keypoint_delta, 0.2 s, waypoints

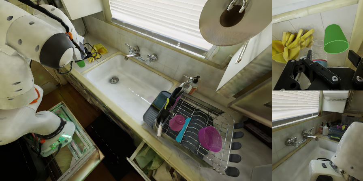R -497 541 774, -32 81 49, -83 1 -56, 88. Camera 837, 0 81 59, 100 0 0

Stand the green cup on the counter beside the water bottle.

R511498485498505494501504490
